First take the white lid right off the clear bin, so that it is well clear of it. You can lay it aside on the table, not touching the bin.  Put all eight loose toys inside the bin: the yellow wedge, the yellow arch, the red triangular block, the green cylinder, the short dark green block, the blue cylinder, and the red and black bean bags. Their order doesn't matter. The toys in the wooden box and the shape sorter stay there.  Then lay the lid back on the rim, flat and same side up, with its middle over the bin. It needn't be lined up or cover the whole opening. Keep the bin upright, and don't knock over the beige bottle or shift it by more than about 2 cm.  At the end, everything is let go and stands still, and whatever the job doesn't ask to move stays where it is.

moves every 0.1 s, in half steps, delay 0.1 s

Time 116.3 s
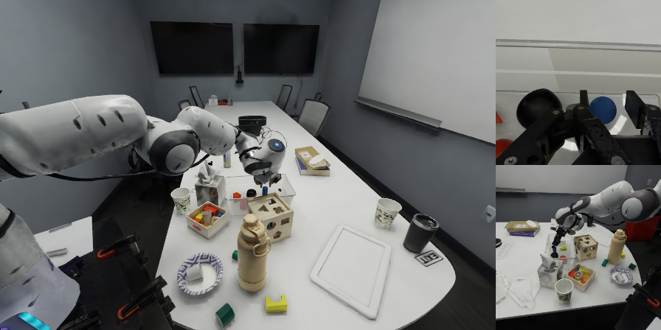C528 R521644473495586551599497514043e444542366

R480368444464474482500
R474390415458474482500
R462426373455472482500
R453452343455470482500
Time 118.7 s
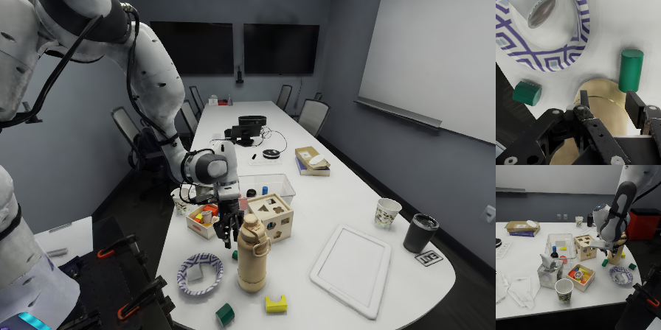C528 R485641369509593464554526580043e419484363

R563526528490488487500
R564512530493492487500
R563502531496494487500
R559498530497494489500
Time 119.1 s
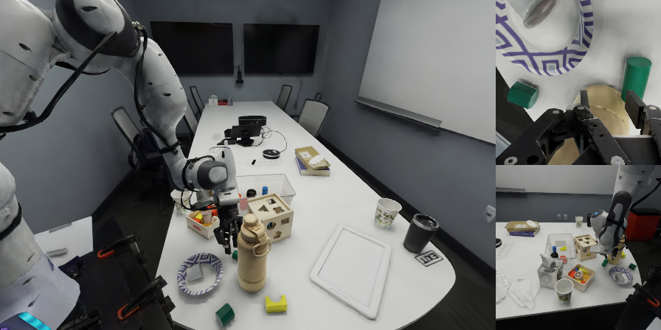C528 R485646369510591461551529581043e420489367

R556498530497494489500
R555498528497494489500
R547498527499496490500
R536500526500498492500
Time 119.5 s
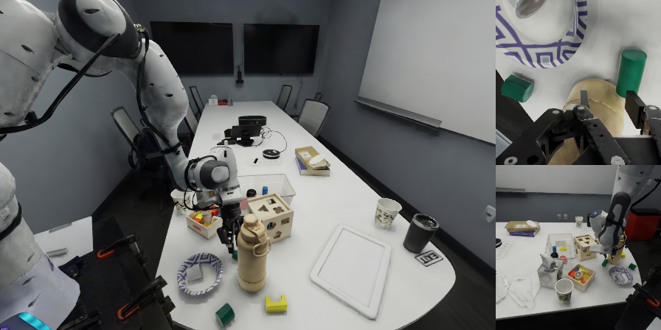C528 R488646369513591460550529582043e420490368

R524498522
R512498516
R504496507
R499496501
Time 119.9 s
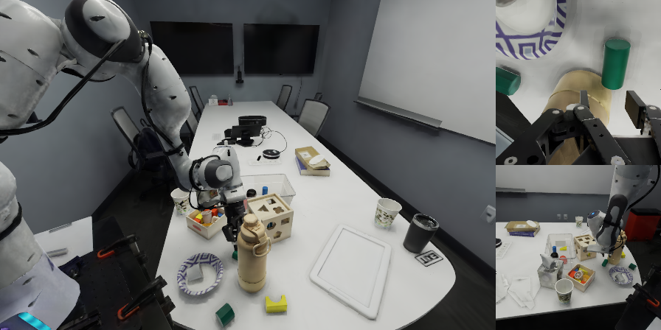C528 R493646372516590460550527582043e420493370

R497496497
R496496496
R494496497
R494496497
R494496497
R496496498
R496496498
R496496498
R496496498
R494514500499502501512
R494534500499502501512
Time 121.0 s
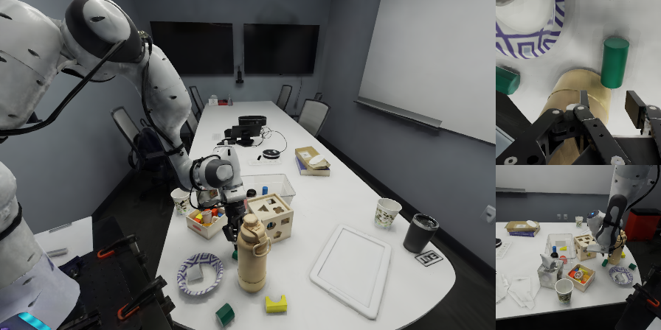C528 R493646372516590460551527582044e420493370

R496556501500504500509
R497576503
R501582507
R508582512504504499500
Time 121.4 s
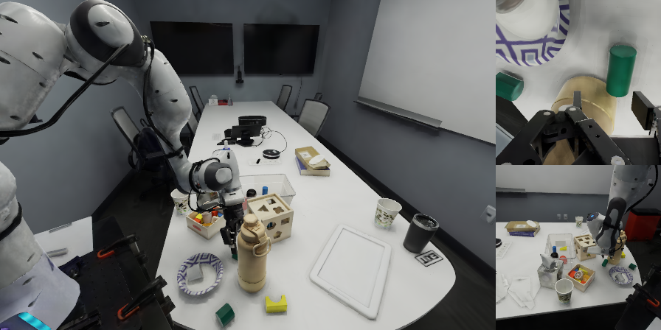C528 R490651371515589458551529581055e421496371

R512572513504504499500
R514562514504504499500
R512548516506504500500
R511538517507502499500
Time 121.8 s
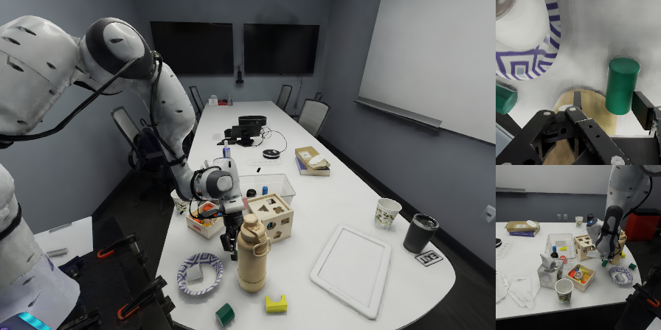C528 R491656370515589457552530580055e422501373

R510530516507502499500
R507526516507502499500
R505526514506502500500
R505526514506502500500
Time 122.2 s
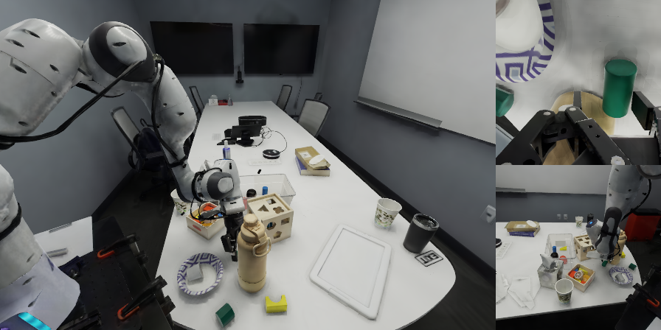C528 R491657371515589458552529580055e423502374

R505524511
R506518506
R504510502
hold
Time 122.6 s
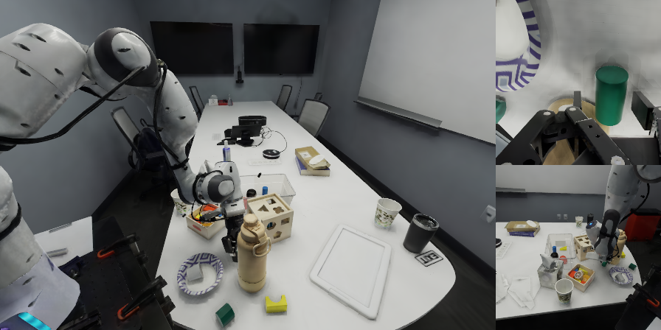C528 R492660372515590459554527580055e424504374

hold
R499494501
R499494501
R497494500
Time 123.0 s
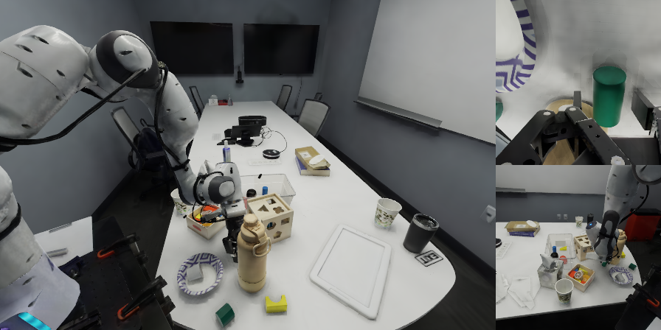C528 R492661373515590459553527580055e424505374

R497496500
R496496498
R496496498
R496496498
R496496498
R496496498500502500460
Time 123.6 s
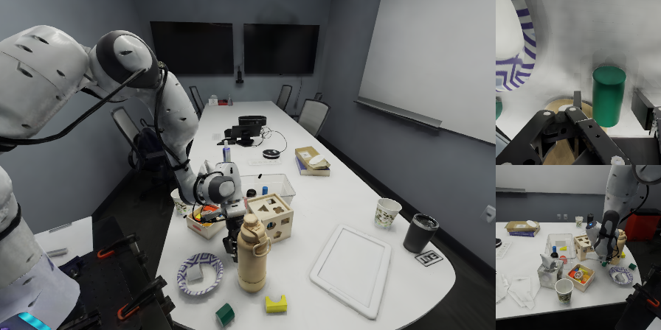C528 R492661373515590460553527580055e424505374

R496496498500502500460
R496496498500500500460
R497496497500500500460
R497482497500500500468
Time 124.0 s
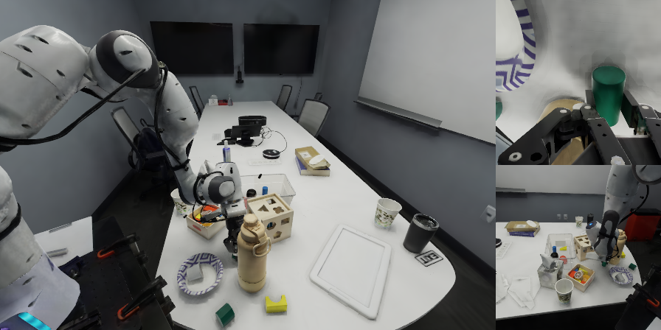C528 R492661373515590460553527580031e424505374

R497468497500500500471
R497454497500500500471
R497444494499500501471
R497438491
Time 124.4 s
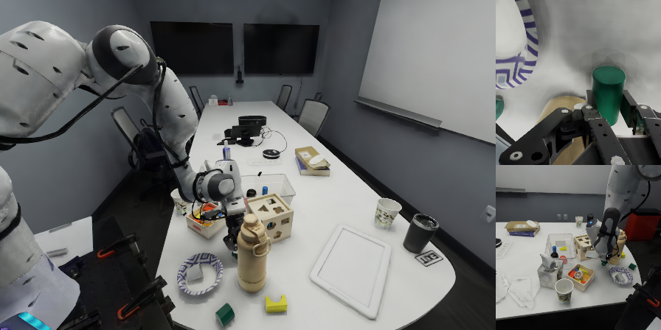C528 R492658374515591461553526580030e424502373

R499436490
R500436489
R499436487
R499438487
